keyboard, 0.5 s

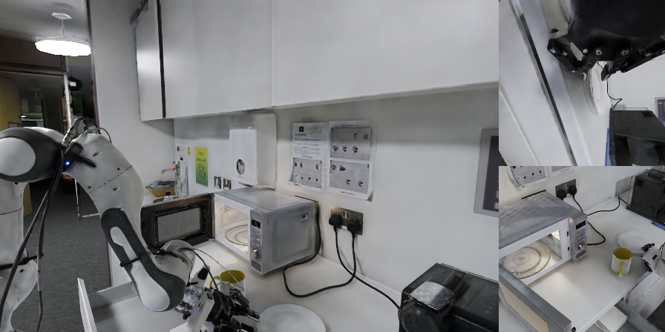R 8 532 683, 89 46 4, 46 -89 3, 38. Camera 561, 0 13 99, 100 0 0

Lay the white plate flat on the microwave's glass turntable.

> d16
